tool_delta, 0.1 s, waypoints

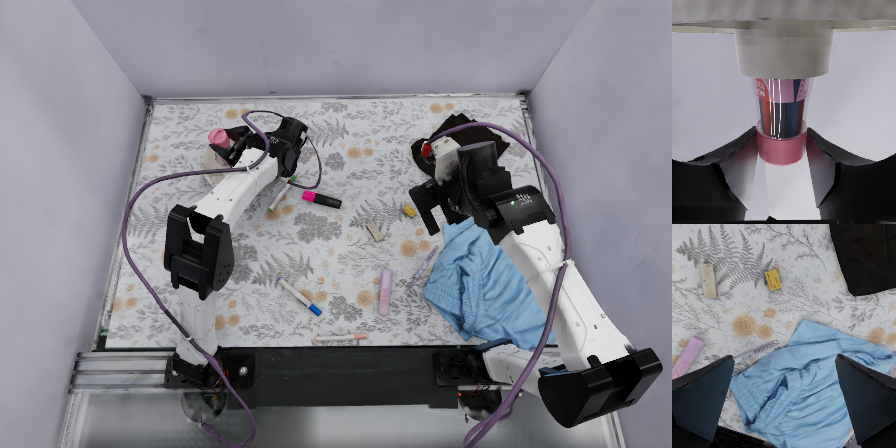R 220 705 318, -19 82 53, 86 -13 50, 93. L -274 722 491, -79 43 44, -48 0 -87, 42. Camera 896, -1 93 37, 100 1 0

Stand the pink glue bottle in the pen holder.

R500500500500500500500 L515499503500496501458
